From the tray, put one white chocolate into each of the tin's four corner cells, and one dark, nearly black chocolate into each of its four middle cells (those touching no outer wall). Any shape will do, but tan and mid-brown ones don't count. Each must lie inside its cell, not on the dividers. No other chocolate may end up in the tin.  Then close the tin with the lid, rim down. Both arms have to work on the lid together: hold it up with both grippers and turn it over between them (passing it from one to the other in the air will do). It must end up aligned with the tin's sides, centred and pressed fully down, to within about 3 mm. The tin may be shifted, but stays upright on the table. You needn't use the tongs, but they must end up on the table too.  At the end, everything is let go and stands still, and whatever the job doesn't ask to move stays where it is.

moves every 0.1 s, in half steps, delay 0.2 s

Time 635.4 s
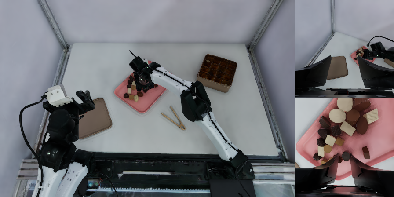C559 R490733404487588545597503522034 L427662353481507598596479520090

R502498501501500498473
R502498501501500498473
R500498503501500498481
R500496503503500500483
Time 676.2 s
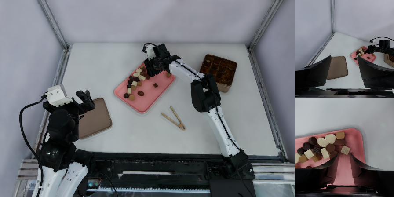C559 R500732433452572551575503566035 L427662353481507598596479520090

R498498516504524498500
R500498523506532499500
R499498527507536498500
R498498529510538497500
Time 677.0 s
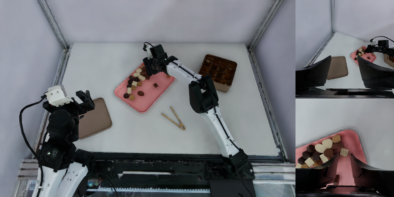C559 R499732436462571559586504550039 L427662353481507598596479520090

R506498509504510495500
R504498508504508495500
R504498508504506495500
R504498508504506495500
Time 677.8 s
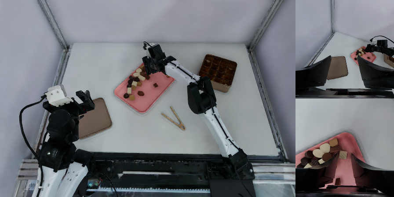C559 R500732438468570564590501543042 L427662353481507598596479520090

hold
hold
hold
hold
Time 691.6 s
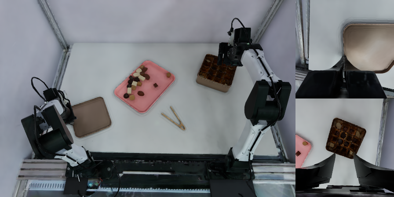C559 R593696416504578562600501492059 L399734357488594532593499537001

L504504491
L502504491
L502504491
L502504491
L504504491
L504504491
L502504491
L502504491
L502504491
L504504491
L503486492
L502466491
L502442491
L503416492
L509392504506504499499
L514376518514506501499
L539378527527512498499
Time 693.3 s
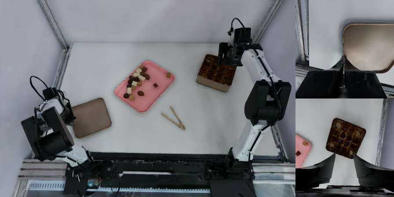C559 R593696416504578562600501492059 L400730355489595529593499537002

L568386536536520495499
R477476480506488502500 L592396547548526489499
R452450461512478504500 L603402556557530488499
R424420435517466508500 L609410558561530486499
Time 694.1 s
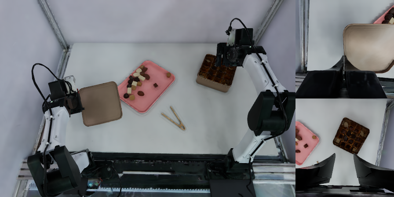C559 R584684409494572569600503505059 L419707365501578563598487515002

R388422405512448511500 L606394578576530485499
R388426403510448510500 L606390578578530486499
R386422401511448508500 L605382577581530486499
R388416403513448510500 L605374577584530486499
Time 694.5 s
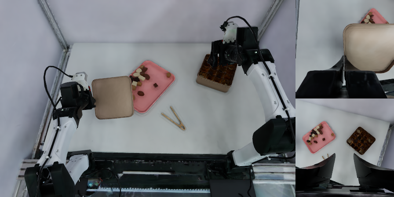C559 R567665397473561575595506529059 L435701372515558580598481495002

R390404404517448510500 L603366576585530484499
R393394406520448510500 L602364574585528484499
R394394405520448510500 L602364570585528484499
R392400408520450510500 L602360564585528484499
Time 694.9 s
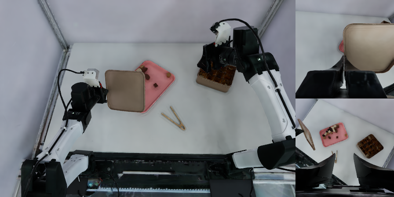C559 R551651383453553570585506552059 L450693381531533589595480474002

R392408411517450510500 L600354560588528484499
R394450438512458507500 L595348554588528484499
R398486466509468504500 L594344548589528482499
R420524497504480501500 L581340539583526483499
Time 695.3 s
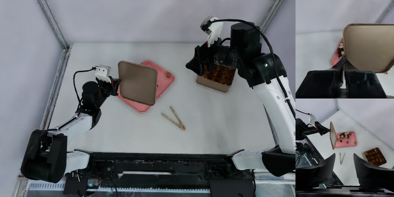C559 R534634370433542562569503572059 L465688391545508589589484457002

R439538521502490501500 L570334533580522483499
R466536532 L545344517568514486499
R480522530 L526366505553510490499
R487510523 L514394498539506492499
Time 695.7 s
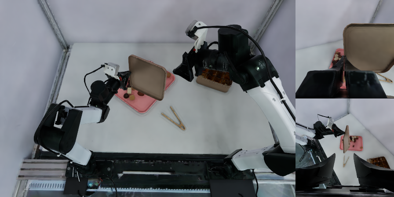C559 R522635365425540553558502581059 L476681397554486583583491444002

R491506518 L508412499530504493499
R491510516 L507420500526502495499
R492510514 L508424503524502495499
R493512512 L506434502521502496499
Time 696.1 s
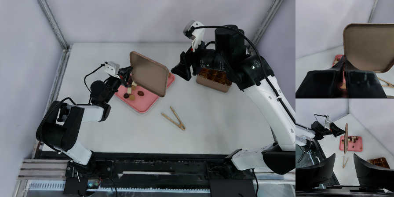C559 R521636367425539553558501581059 L478675397556477580581495442002

R494510511 L504452498515502496499
R496506505 L502474494508500499499
L502488494
L501494496
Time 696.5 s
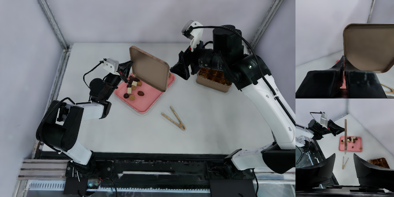C559 R520637369425539554559501581059 L479668398556469577581499441002

hold
L496506502
L496510505
L498510503
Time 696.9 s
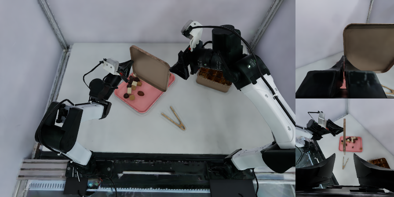C559 R520637369425539554559502581059 L479665397556467576580500440002

L498508503
L499508502
L498508503
L498508503
L499508502
L499508502
L499506502
L499504502
L499504502
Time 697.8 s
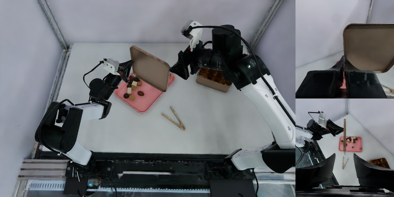C559 R520637369425539554559502581059 L480666397557467576580500440002

hold
hold
R497506500494500491495
R495512504486500482495
R491516508479500472489
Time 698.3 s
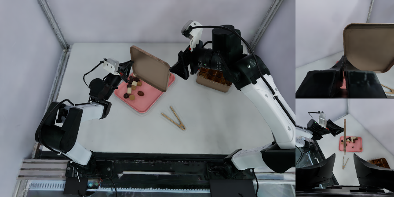C559 R520637369425539554559502581059 L479666397556468576580500440002

R489522514475502466492
R494538511472502461494
R501548506470502460500
R502550504472500461500
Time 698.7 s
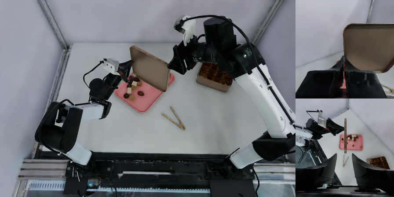C559 R517636371429549551559502581048 L479666397556468576580500440002

R502550504473500462500
R498554503477500470488
R495556504483500477488
R499552502488500483491
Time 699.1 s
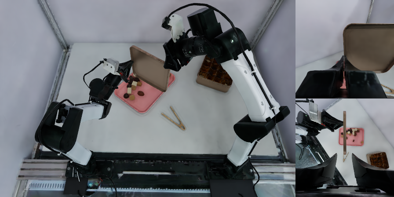C559 R514640374437564545560503580046 L479666397556468576580500440002

R495536506494500491500
R496528509496500492488
R496518509499500494488
R496506509501500498491
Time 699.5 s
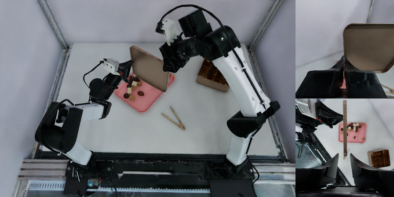C559 R513646373442571540560504580034 L479666397556468576580500440002

R496506509
R496506509
R496506509
R496506509
R496506509
R497504508501500498475
R499500504501500498475
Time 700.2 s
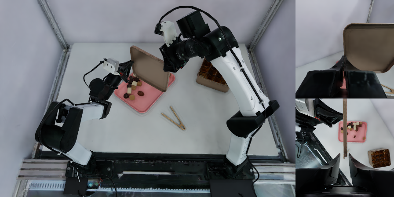C559 R513647374443572540560503580025 L479666398556468576580500440002

R500498503503498500485
R502496501502500501489
R500496500502500501489
R500496500502500501489
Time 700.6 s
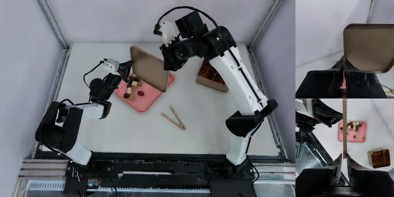C559 R513648374443572540560503580012 L479667398556468576581500441002

R500496500
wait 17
L498500499500500500529
L498500499500500500530
L498502499500500500525
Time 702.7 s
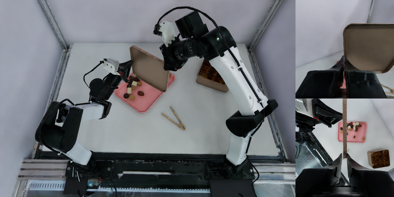C559 R513648374443572540560502580012 L479666398556468576581500441003

R502500497 L500506500
R504500495 L502510501
R504500495 L502510501
R504500495 L502510501
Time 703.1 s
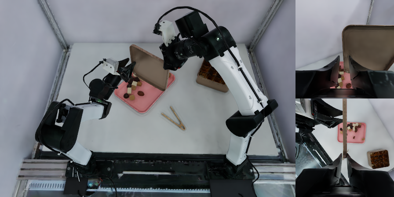C559 R512648375443571541560502580012 L479665397556466576581500441030

R504500495 L486510485
R504500495 L474510468
R504500495 L461506445
R504500495 L449492431
R525504504509498492490 L444490425501502498509
R544508511519496484490 L444500422500504500509
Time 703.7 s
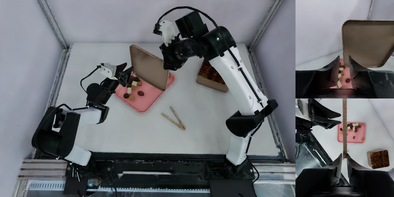C559 R512648375443571541560502580012 L475667392555468577581500441030

R570512523531492476490 L446510422497506500516
R583508540546490472490 L448518423494506501511
R589508558556488469490 L456520426492506501507
R592512564560486467490 L459522431492508501500
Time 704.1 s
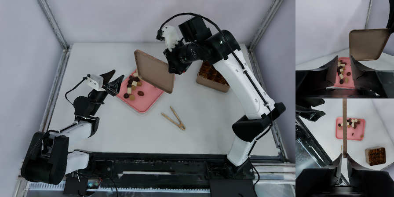C559 R519651373448574542558494581012 L465665379554464576582501443045

R590512570563484467490 L470526447489508502512
R589512575563484467490 L477532460486508502512
R592516577563484467490 L494534481484508501509
R592516577564482465490 L502530491484508501500
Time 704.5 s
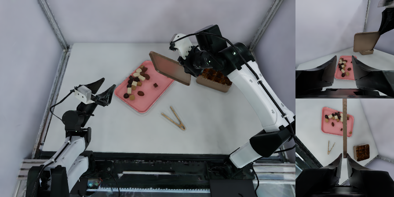C559 R535656377456571555551469580012 L457664368553462575582503443056

R596520578564482465490 L506526502486506499500
R596522578564482465490 L504522505488504499500
R600526580565480464490 L500518507488502499500
R600530580564476465490 L498516506491502498500
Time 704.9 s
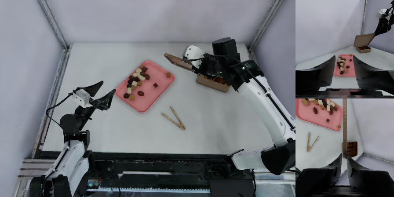C559 R552663383465564569540444572012 L457665365556463574580503441060

R601536582565474464490 L498514506491500498500
R602538580567472465490 L499510504
R600536580568472464490 L500504503
R596528578569470465490
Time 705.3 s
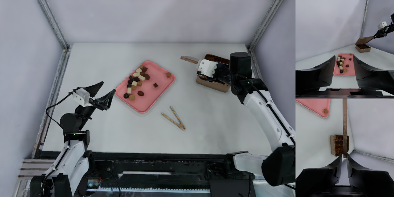C559 R573676390472554580526424560012 L456667366556466575580500440060

R589524578568468464490
R584528574565468464490 L501496498
R563536560557472468490 L501496498
R542538547551474473490
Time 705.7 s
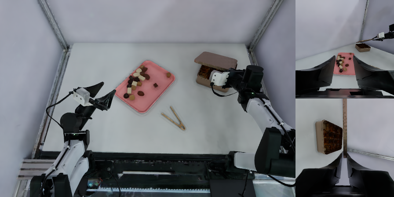C559 R592688398474539588511411543012 L456668366556467576580499440060

R513526532541476479490
R500516523534480485490
R495496514527486488490
R493486510522488491490
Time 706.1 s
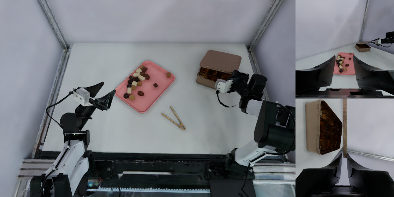C559 R601699404471529591500405530012 L456668366556467576580499440060

R494490505515492494490
R495498504508492496490
R496508502504494498490
R497512500
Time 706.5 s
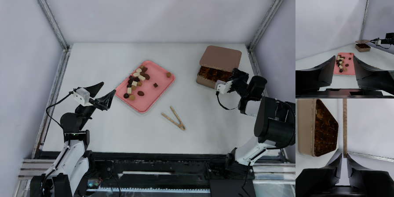C559 R600697405469522593495402521012 L456668366556467576580499440060

R497514500
R498510499
R498504499
hold
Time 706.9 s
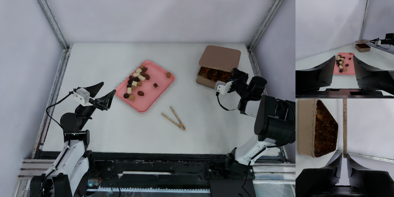C559 R600698405467521592494402520012 L456668366556467576580499440060

hold
hold
hold
R503516500502502501490
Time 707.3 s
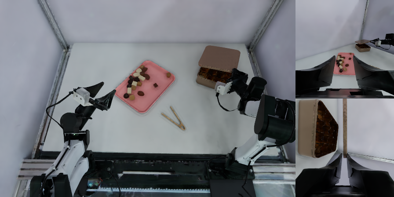C559 R600698405466520592494402520012 L456668366556467576580499440060

R501530498503502502490
R501548498505502504490
R500554500509502504490
R500546503514502505490
R502534504516502505490
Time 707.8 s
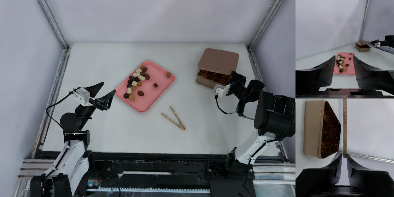C559 R600704405466521592494402520012 L456668366556467576580499440060

R502516504516502502490
R502510501513502502490
R502508501508502503490
R502508501505500504490
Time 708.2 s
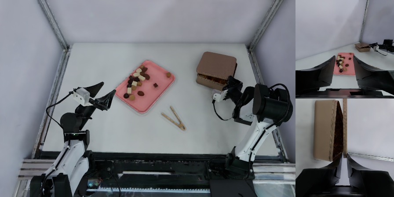C559 R599713405466516593495401516012 L456668366556467576580499440060

R502504501
hold
hold
hold
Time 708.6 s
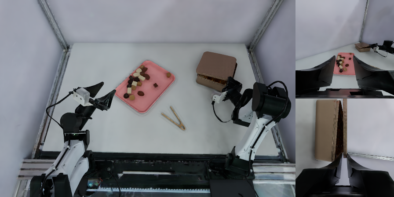C559 R600714405466514593495401513012 L456668366556467576580499440060

R502502497
R504502491
R506500485
R508500479
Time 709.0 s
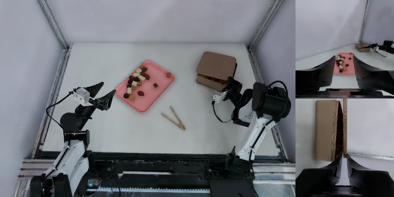C559 R600714405466513593496401513012 L456668366556467576580499440060

R507498478
R507496478
R505496476
R505494476
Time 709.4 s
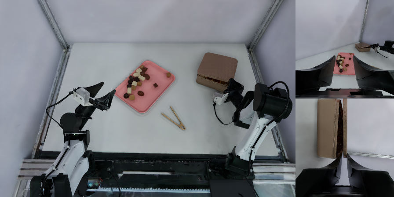C559 R601714402466513593497401513012 L456668366556467576580499440060

R506494479
R506494482
R503494490
R500494493
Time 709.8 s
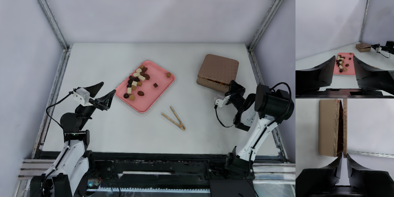C559 R602714399466513593497401513012 L456668366556467576580499440060

R501494496
R501494496
R501494496
R500494497
R500494497
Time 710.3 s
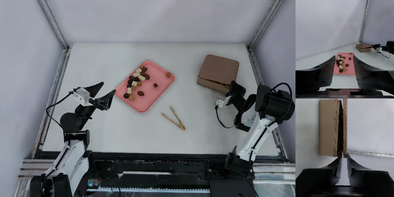C559 R602714398466513593498401513012 L456668366556467576580499440060

R500496500
hold
hold
hold
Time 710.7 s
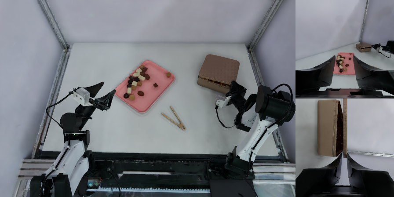C559 R602713398466513593497401513012 L456668366556467576580499440060

hold
hold
R502500501500502500514
R502500501500502500509
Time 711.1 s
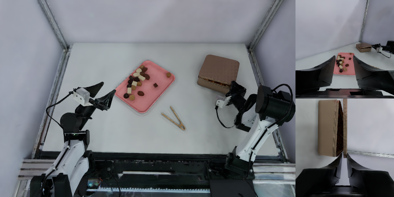C559 R602713398466513593497401513012 L456668366556467576580499440060

R502500501500502500508
hold
hold
hold
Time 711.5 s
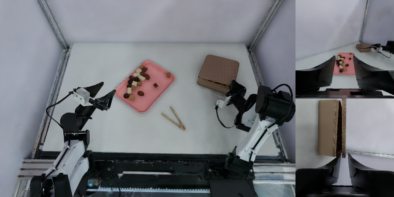C559 R602713398466513593497401513021 L456668366556467576580499440060

R501504496
R503510492
R505510486
R507510480
R511510476
R512508474
R507506475
